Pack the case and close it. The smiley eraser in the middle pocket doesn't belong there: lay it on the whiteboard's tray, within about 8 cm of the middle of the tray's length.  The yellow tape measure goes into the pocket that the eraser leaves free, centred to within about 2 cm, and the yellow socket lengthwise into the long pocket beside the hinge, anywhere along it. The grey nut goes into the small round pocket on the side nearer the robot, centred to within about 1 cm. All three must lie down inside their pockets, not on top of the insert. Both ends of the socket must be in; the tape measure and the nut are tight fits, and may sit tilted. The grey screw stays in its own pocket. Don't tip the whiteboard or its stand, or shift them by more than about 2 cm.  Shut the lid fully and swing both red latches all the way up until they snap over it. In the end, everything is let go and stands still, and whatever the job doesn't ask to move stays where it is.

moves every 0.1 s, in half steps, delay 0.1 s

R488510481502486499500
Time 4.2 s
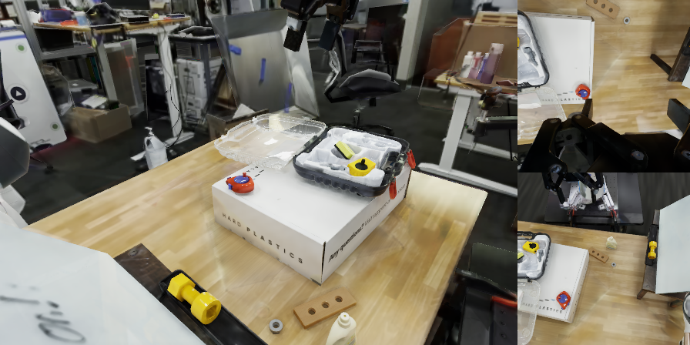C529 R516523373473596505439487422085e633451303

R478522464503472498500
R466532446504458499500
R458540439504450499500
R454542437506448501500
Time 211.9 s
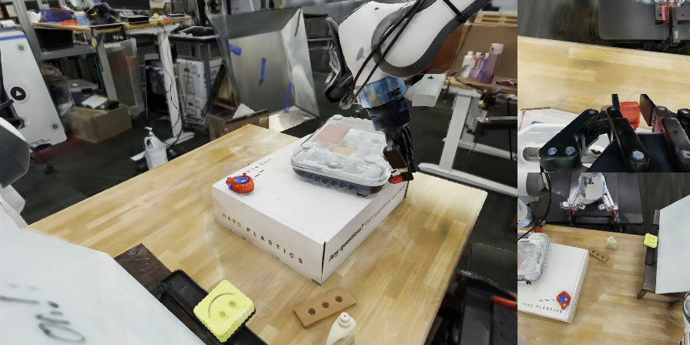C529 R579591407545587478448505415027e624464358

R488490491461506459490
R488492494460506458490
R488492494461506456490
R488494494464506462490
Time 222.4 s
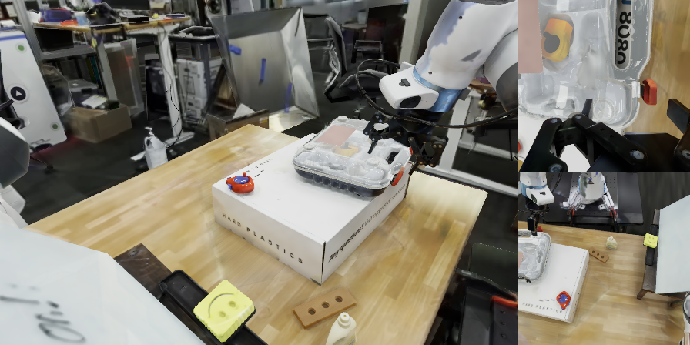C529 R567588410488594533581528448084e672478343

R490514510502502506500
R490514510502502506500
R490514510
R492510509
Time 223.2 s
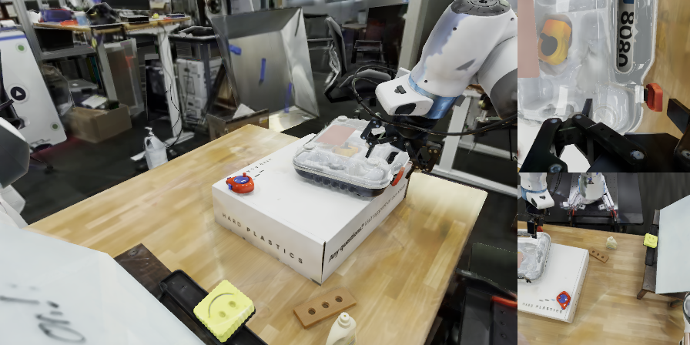C529 R566590411488593534580529448084e670478345

R495502504
R497502502
hold
hold
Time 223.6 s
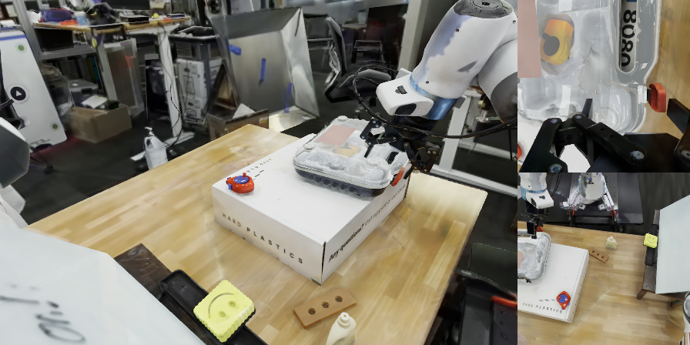C529 R566591411486593534579531447084e670477346

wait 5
R502502499
R500506497
R500508497
R501510494
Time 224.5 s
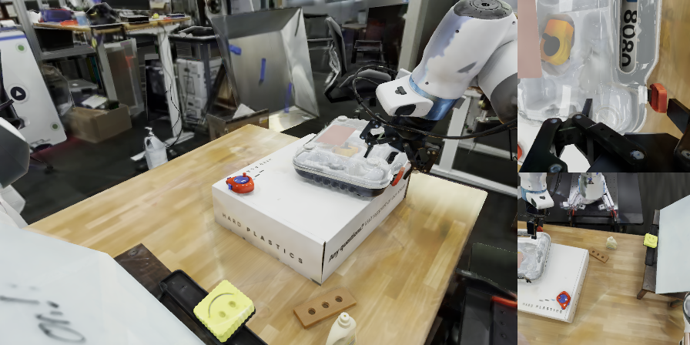C529 R566591411487593535579531448084e670477346

R499510496
R499508496498500501494
R499510496497500500494
R499512496499500498491
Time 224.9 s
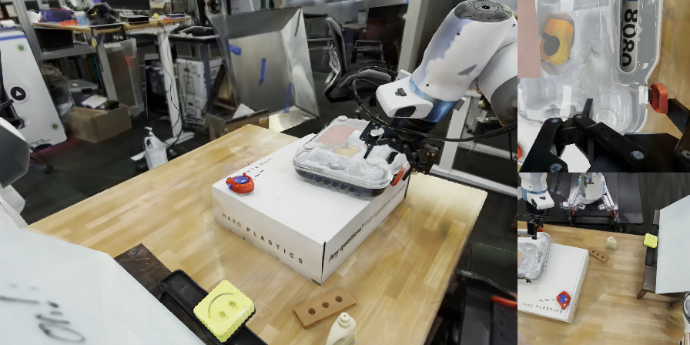C529 R565591412485592535579533448079e669477346

R505514494498500497495
R505512494498500497490
R505510494496500495492
R508508491496500495487
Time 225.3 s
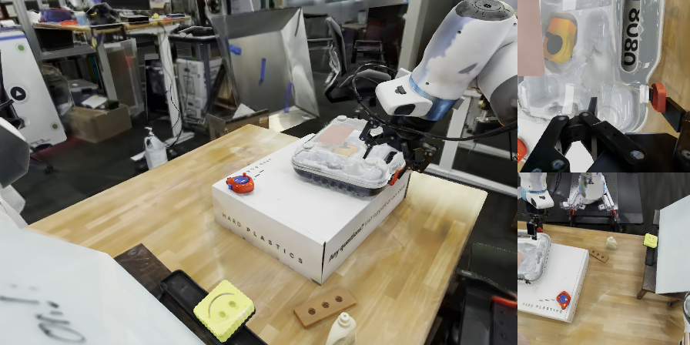C529 R564590412484592536579533448074e669477346

R508508491496500495488
R510508490496500495488
R510508490496500495490
R510510490496500495489
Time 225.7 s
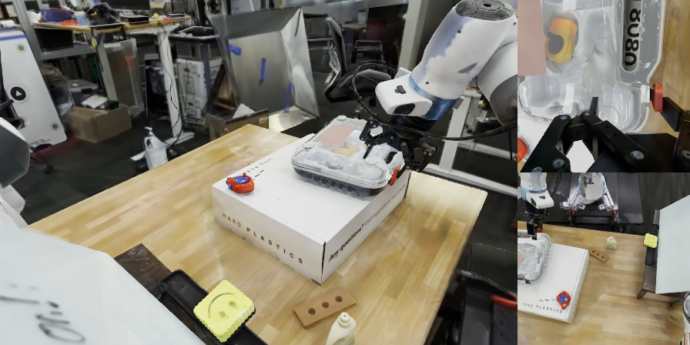C529 R564590412484592536579534448071e669477346

R510510490495500494490
R510510490495500494490
R511510489495500494490
R511510489495500494490
R511512489495500494490
R511512489495500494490
R511510489495500494490
R508532497495500494490
R508534497495500494490
R508534497495500494490
R511530494495500494490
R511534494495502494490e489504519
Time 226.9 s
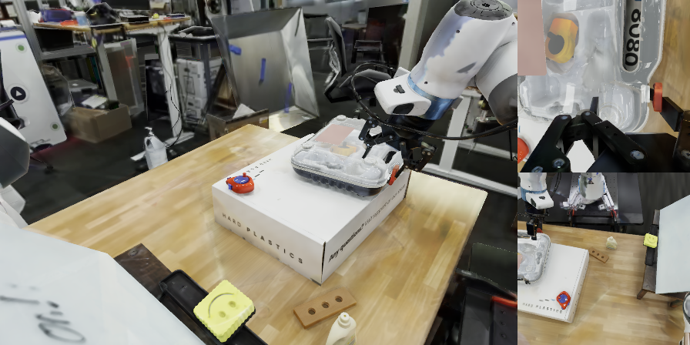C529 R564590413484592536579534448071e669477347

R509536495495500494490
R500500500500500500490
R500500500
hold
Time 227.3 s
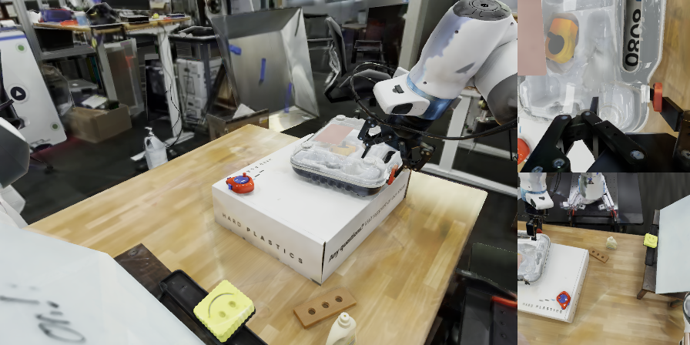C529 R564590413484592536579534448071e669477347

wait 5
R506482495500500500514
R510462493500500500514
R513432490500500500514
R515412486499500498506
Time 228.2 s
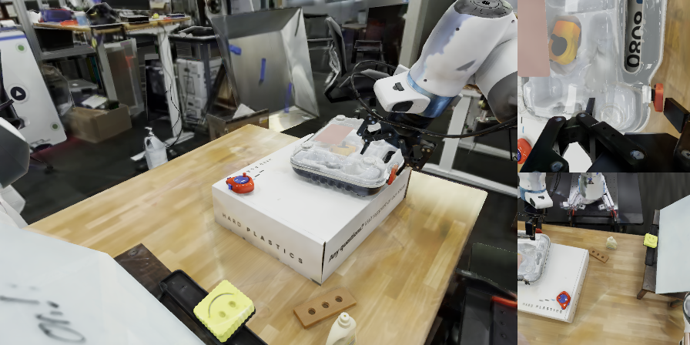C529 R563586414483591537578535448085e670477344

R517410482
R517416479
R514430479496496498500
R513440477494496499500
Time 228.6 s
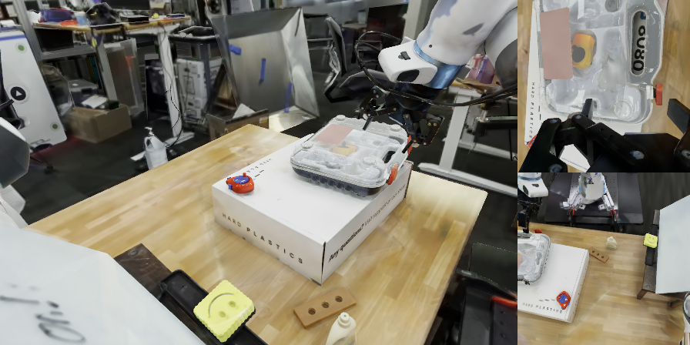C529 R564573415484591539578536448085e672475337

R511454479494496499500
R511462479494496499500
R511474479494496499500
R510484480493498498500
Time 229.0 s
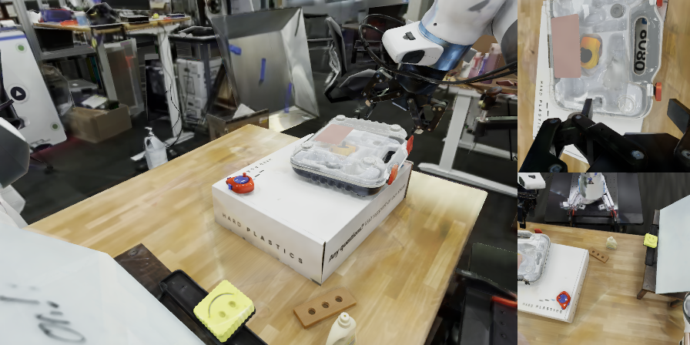C529 R564568414483591539578536448085e674476335

R511490481493498498500e516512485
R511494481495498496500
R511494484495498496500
R513494485
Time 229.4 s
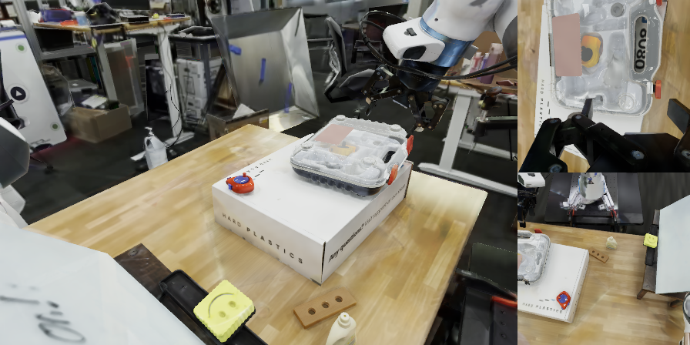C529 R564567413484591538578535448085e675477334

R510494487
R507496490
R503500490
R500502493
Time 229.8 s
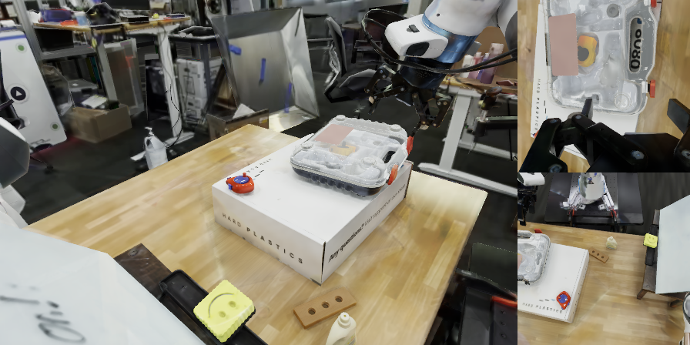C529 R565566412485592536579533448085e676477333

R499502496
hold
hold
hold
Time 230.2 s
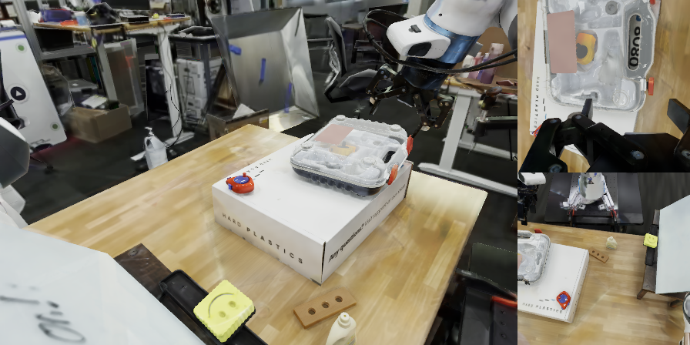C529 R565567411484592536579534448085e677478333

hold
hold
hold
hold
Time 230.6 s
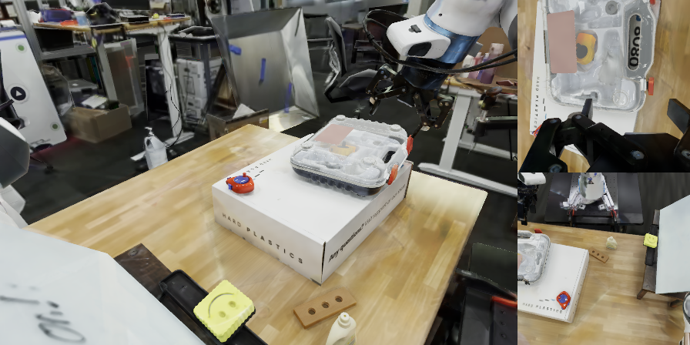C529 R565567411484592536579534448085e677478333

hold
hold
hold
hold
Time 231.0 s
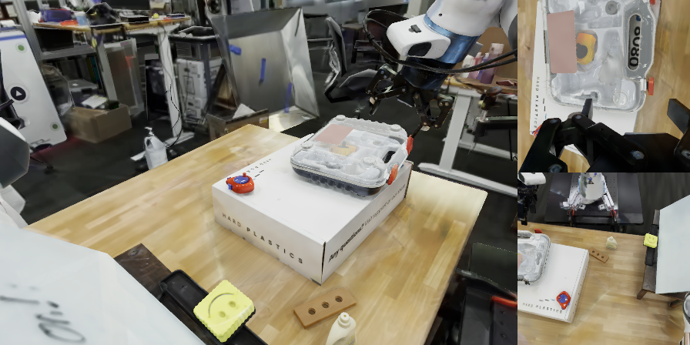C529 R565567411484592536579534448085e677478333

hold
hold
hold
hold
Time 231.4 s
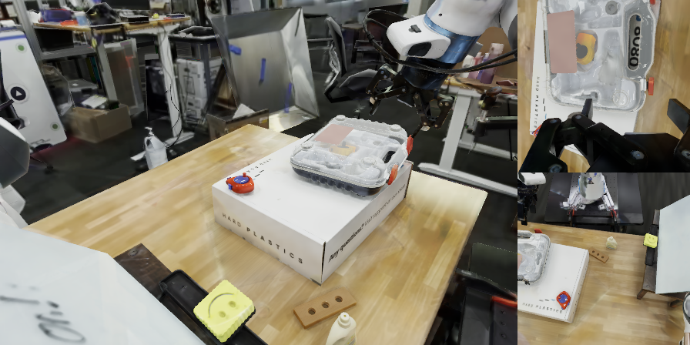C529 R565567411484592536579534448085e677478333

done
